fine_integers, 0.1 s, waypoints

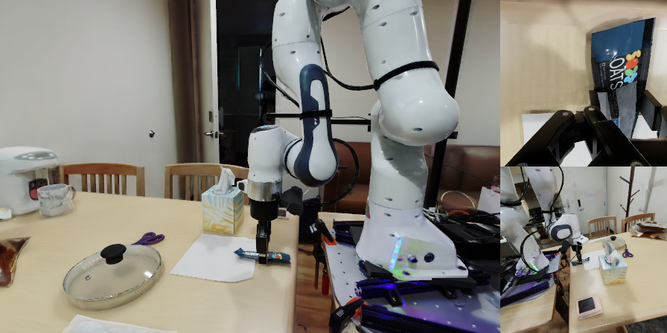R 301 -15 17, 0 0 -100, -2 100 0, 44. Camera 233 599 408, 17 -96 -23, -99 -17 1
30055,-1485,1689,-269,31406,-33,4431

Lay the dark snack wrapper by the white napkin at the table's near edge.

29960,-1676,1803,-390,31423,83,431
